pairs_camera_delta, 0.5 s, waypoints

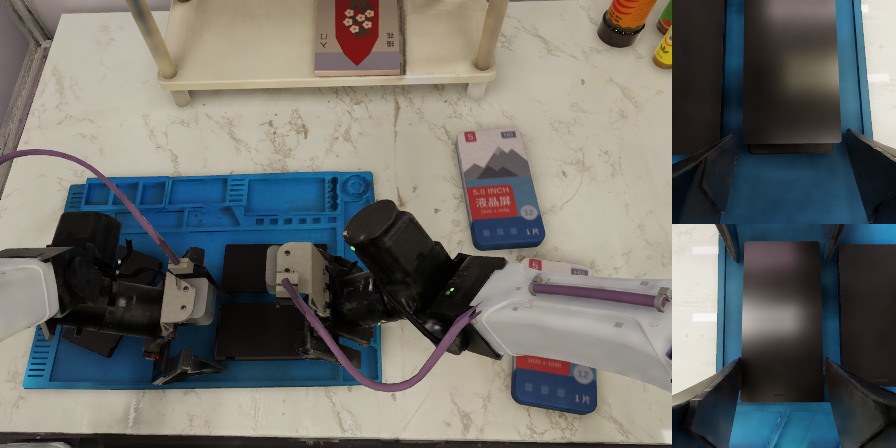R -33 121 675, -80 27 54, 0 -89 45, 67. L -146 135 703, 86 23 46, 0 89 -45, 85. Camera 701, -5 -45 -89

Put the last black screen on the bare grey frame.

R: position x=-11 y=-2 z=+1 rotation rx=+0.5 ry=-0.7 rz=-0.1 grip=-12 | L: position x=+0 y=+0 z=+0 rotation rx=+0.5 ry=-0.1 rz=-0.1 grip=+1
